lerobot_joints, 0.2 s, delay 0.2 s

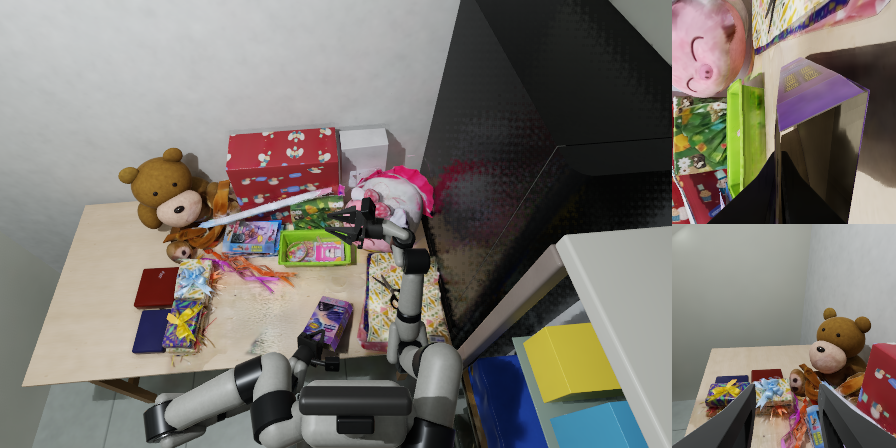R joints -8 -8 -3 -141 -4 57 -81, 444 48 480, 12 99 5, 99 -13 6, 38. L joints 19 84 -51 -149 -56 31 14, 278 88 100, 79 -46 -40, -43 4 -90, 2. Camera -100 12 1296, 55 2 -83, 0 -100 -3
{"right_j1.pos": -8.2, "right_j2.pos": -8.0, "right_j3.pos": -3.5, "right_j4.pos": -141.1, "right_j5.pos": -3.6, "right_j6.pos": 57.3, "right_j7.pos": -80.9, "right_grip.pos": 42, "left_j1.pos": 19.1, "left_j2.pos": 83.8, "left_j3.pos": -51.2, "left_j4.pos": -149.3, "left_j5.pos": -56.4, "left_j6.pos": 31.3, "left_j7.pos": 13.7, "left_grip.pos": 2}

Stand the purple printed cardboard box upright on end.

{"right_j1.pos": -8.8, "right_j2.pos": -6.4, "right_j3.pos": -3.1, "right_j4.pos": -141.0, "right_j5.pos": -0.6, "right_j6.pos": 57.3, "right_j7.pos": -78.7, "right_grip.pos": 0, "left_j1.pos": -2.5, "left_j2.pos": 98.1, "left_j3.pos": -54.1, "left_j4.pos": -147.9, "left_j5.pos": -31.2, "left_j6.pos": 10.5, "left_j7.pos": 16.1, "left_grip.pos": 0}
